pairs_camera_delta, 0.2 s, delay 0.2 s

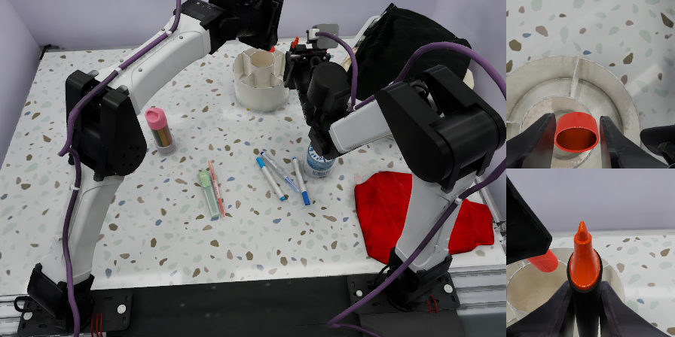R 87 -251 783, -18 -89 41, 97 -10 21, 15. L 36 -297 797, 50 -35 79, 83 46 -32, 26. Camera 718, -1 -52 -85

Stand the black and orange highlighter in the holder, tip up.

R: position x=+7 y=-4 z=-1 rotation rx=+1.5 ry=+1.5 rz=+1.2 grip=-15 | L: position x=-11 y=-2 z=+18 rotation rx=-0.4 ry=-2.1 rz=-0.9 grip=-11
